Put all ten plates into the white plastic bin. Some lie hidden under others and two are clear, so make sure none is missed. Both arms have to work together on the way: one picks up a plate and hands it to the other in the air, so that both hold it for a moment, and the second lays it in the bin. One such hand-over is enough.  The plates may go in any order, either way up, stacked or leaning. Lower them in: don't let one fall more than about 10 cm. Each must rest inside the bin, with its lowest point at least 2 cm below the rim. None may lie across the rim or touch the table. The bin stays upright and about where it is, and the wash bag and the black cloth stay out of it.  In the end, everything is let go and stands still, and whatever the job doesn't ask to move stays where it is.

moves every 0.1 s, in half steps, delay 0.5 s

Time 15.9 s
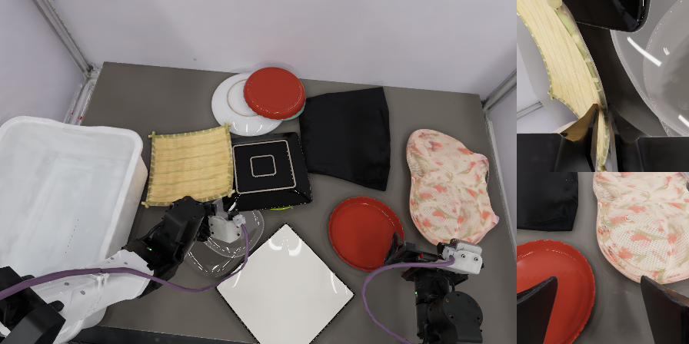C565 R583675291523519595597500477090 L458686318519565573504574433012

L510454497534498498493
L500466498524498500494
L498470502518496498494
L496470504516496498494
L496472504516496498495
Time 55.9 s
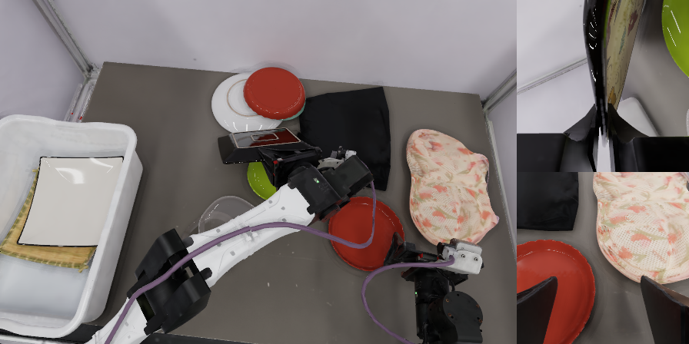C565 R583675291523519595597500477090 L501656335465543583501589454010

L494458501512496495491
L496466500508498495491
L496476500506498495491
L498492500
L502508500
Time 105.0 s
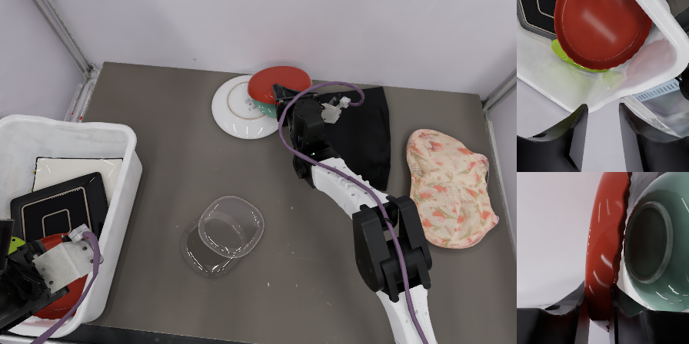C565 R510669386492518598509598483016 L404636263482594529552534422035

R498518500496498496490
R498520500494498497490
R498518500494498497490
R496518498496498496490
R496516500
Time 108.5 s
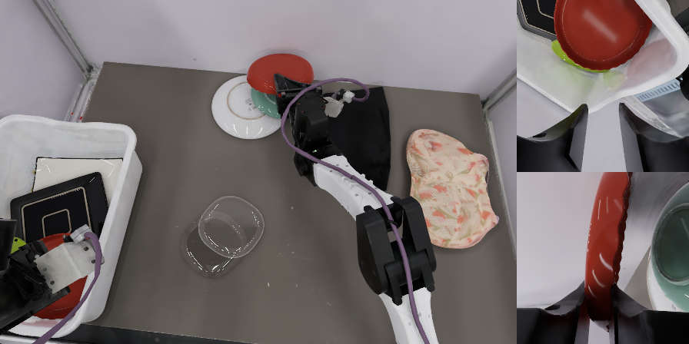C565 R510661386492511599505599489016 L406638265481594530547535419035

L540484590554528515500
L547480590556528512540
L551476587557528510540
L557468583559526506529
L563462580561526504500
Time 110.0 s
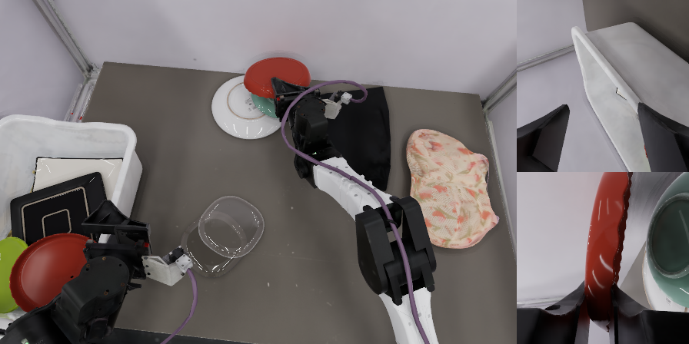C565 R506667383483515597506599486016 L436646296505543590491590458075

R441400420520462520490 L533456507535510484500
R437404412518460520490 L530454503533510485500
R437406412518460518490 L526454501531508485500
R438402408518460520490 L524456500529508485500
R440398406518460520490 L522458498529508485500
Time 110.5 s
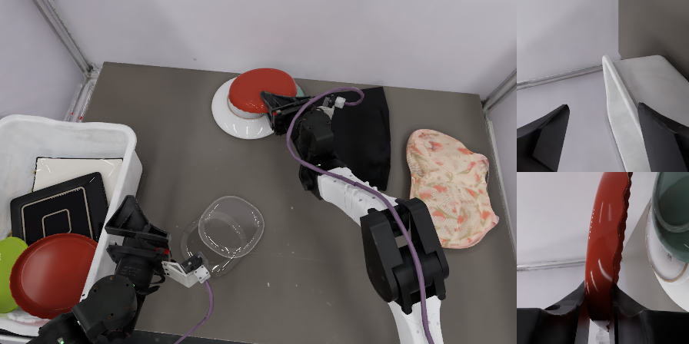C565 R501662373464509593502600491016 L444644298515525596491597477075

R446400405516462520490 L518462498527508485500
R446404401516460520490 L516462496525508485500
R447406399514460521490 L516460496525508485500
R450410401514460521490 L517460494523510486500
R453414400512462521490 L516464494521510486500
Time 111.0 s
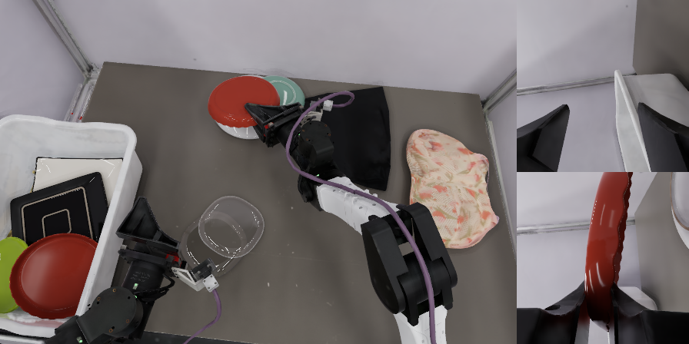C565 R490656360443502582496600495016 L450643298523512597493599490075

R458416406512464519490 L514464495519508486500
R465422413510468517490 L514466495519510486500
R472426424510472515490 L516468494517510488500
R480432440510478515490 L512470497515508490500
R484436447509482513490 L512468497513508491500
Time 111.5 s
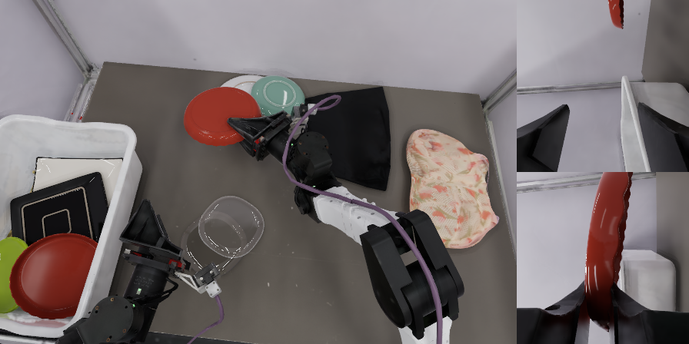C565 R482650347428495570489599496016 L451643297526504597495600497075

R487442451507486511490 L512470497513508491500
R489446453507488509490 L512474495513510491500
R489446455505488510490 L512480495511508493500
R490444459507488509490 L510486495508506495500
R492442461507488509490 L508488497506506495500
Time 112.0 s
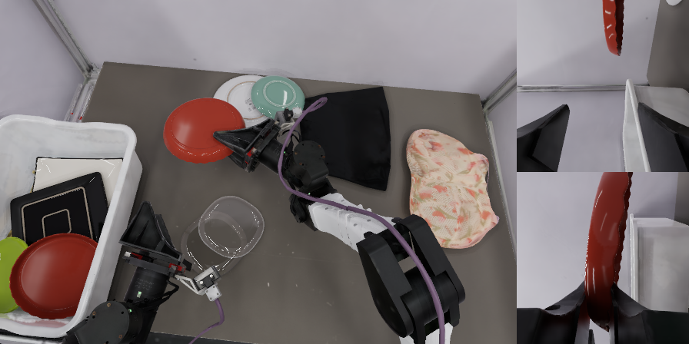C565 R476645336419489557484599495016 L452642297527499596497600502075

R492444461507490509490 L506490497506504495500
R494446464505492510490 L504494500504504498500
R495448468505494510490 L502496500
R497452472505494508490 L502496500
R500454476505496508490
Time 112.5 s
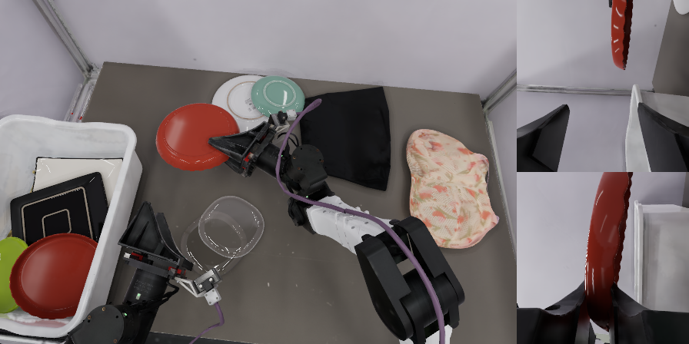C565 R474644332416487552482598495016 L453639296531493595501600507075

R502454478505496508490
R502454480505498508490
R500458482507498505490
R499468488504498504490
R499486494
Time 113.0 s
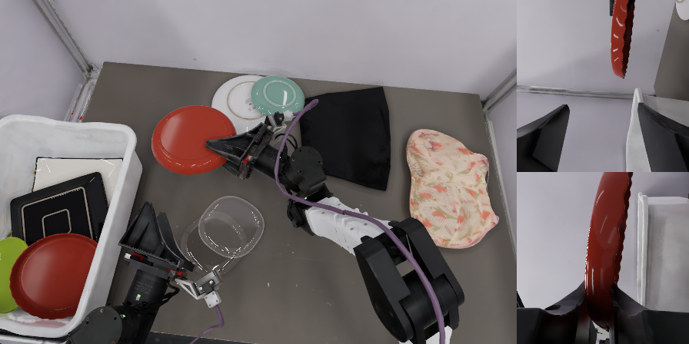C565 R473643330414486549481598494016 L454639296533491594502600509075

R500506500
R500516504
R500516504
R500514504
R500514504
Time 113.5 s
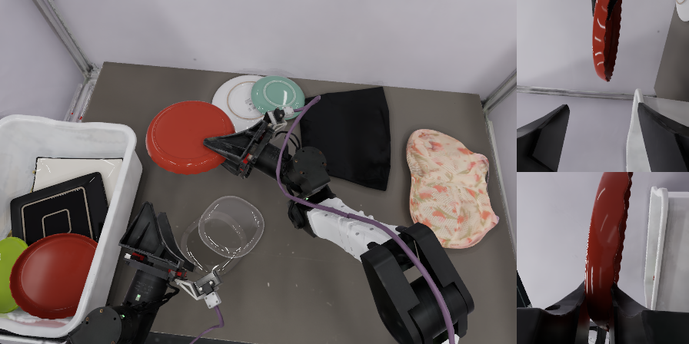C565 R473636327414481547477597498016 L454638296533491594502600509075

R500514504
R500512504
R500512504
R498512504
R500512504
R500510504 L506504517498498502500
R500510504 L514506537496498502500
R500508502 L519502550
R500508502 L526484558498500498500
R500506502 L523466548505504491500
R500506502 L516460541511506489500
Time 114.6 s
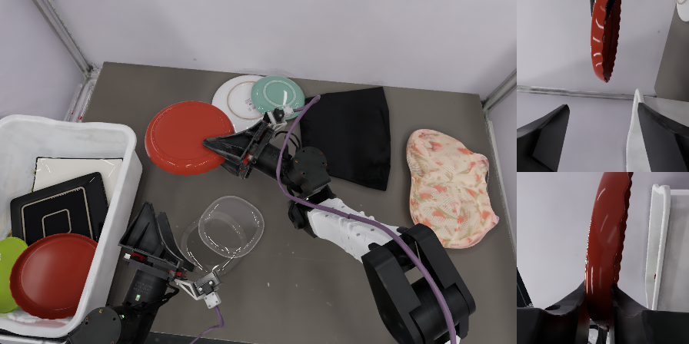C565 R473636327414482547478597497016 L454638296533490594502600509075

R500506502 L516474539509506491500
R500506502 L520476540507506491500
R500506502 L530466553507506489500
R500506502 L535458565509506489500
R498506502 L536460575509504489500
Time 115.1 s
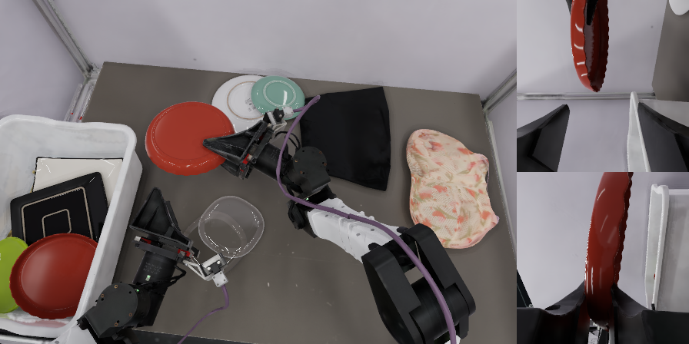C565 R473636327414482547478597496016 L455641303531496595496600505075

R498504500 L536468573507504489500
L530472555505504489500
L525470546507504489500
R500494500 L522470540507504489500
R500496500 L520474542505502491500
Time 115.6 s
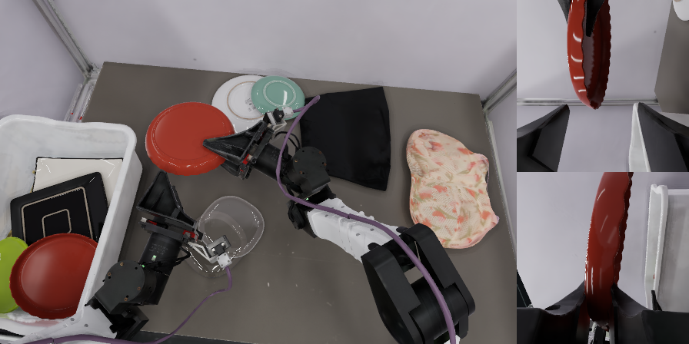C565 R473637327414483547478597496016 L458641313532496595496600506075

R500496500 L518476538503502492500
R500496500 L516476535503502492500
R500496500 L515482529503502494500
R500496500 L512490523
L510494517
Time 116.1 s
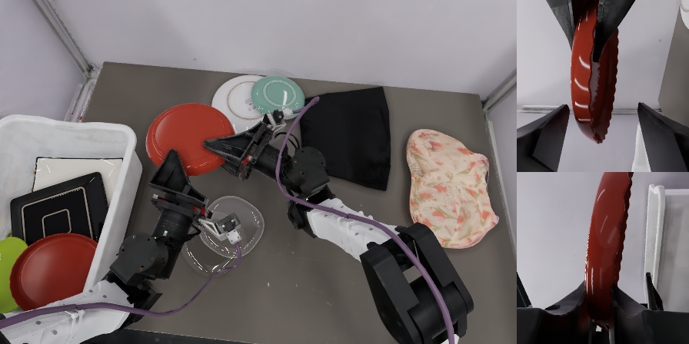C565 R473637327414483547478598496016 L462640322533495594497600507075

R500496500 L507486513501500494460
R500496500 L507480513501500494460
L507476513501500494460
R502496500 L505474512501500494462
R502494500 L505476510501500494467
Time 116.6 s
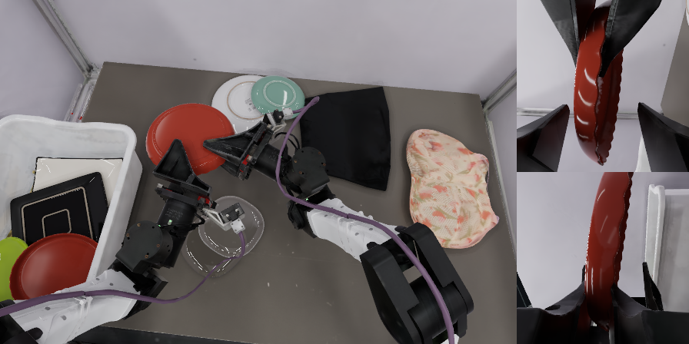C565 R473637327414483547478598496016 L463638325533493594498600508075

R500490498 L505484508498500496484
R500490498 L505486508498500498486
R500490498 L503484508498500498486
R500490498 L503486508500500498486
R500490498506500501490 L503486508
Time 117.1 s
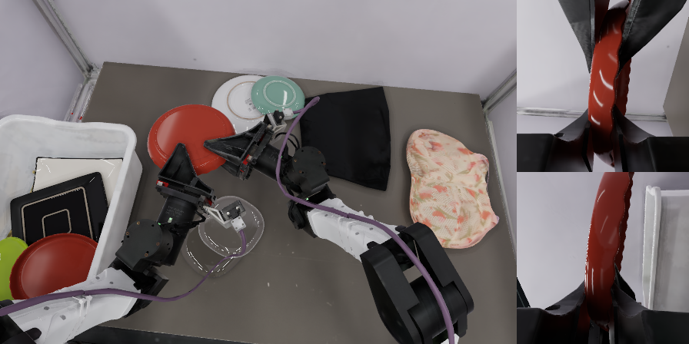C565 R473638327414484548479598494016 L464636325533492594499600509015

R500492498506500501490 L503486508
R500492498 L505486508
R500492498 L503486508
R500494496 L503488508
R498498496 L500492504
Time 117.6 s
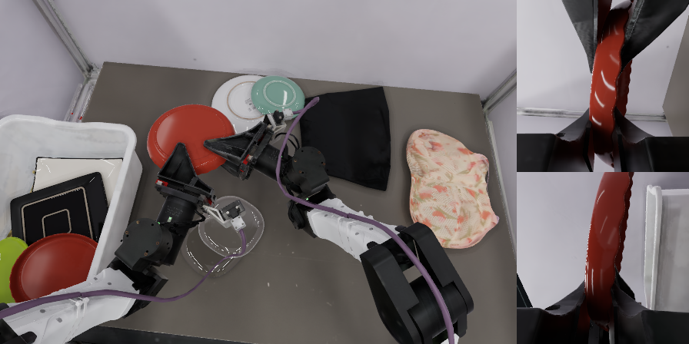C565 R473638327414484548479597494016 L464636325533492594499600509015

R495502494 L498496504
R495502492 L498496502
R495502492 L498496502
R495502492 L498496502
R495502492 L498496502
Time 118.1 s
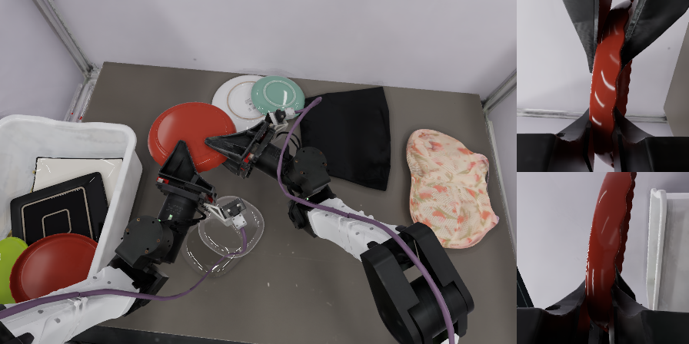C565 R474637328415482549477597495015 L464635326534492594499600508015

R495502492 L498496500
R495502492 L498496500
R495502492 L498496500
R495502492 L498496500
R495502494 L498496500
R495506494502498498540 L498496500
R497510494502498498540 L500496500
R497514494498498500540 L500496500
R507518511488504503521 L502498496
R514524523481510506517 L504500496
R517530528477512506510 L502500496
R542538518474512505500 L502500496
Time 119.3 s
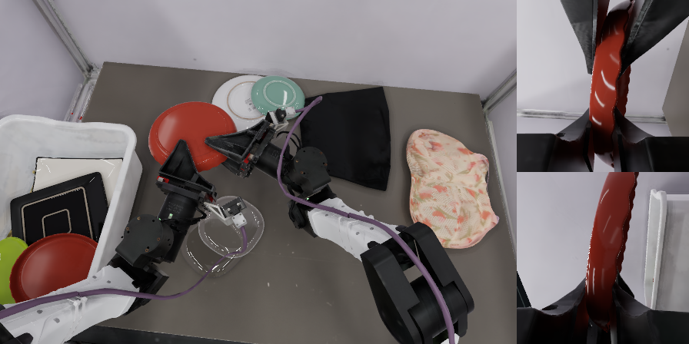C565 R473637326413481545479598501052 L464635327533492594500600508015

R567548505472512505500
R565548507470512503500
R581526504475514507500
R593496502481516510500
R605496489481514512500
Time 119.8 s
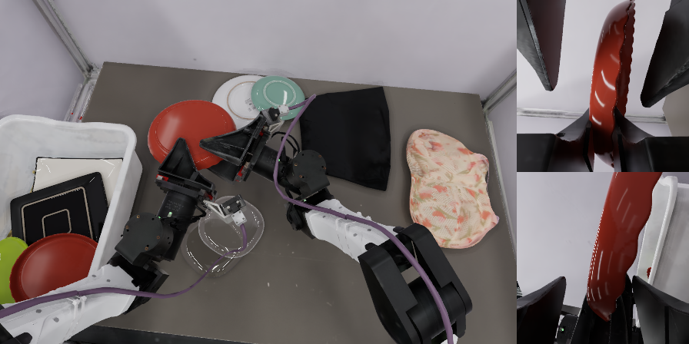C565 R472636323411478540479598508072 L464634327533492594501600508015

R586488499481514512500
R567490527481522508500 L468500497494496503490
R552498551478528504500 L439500496488494503490
R551508567478536500500 L415500495484494504490
R551522581474544497500 L407504494480494504490
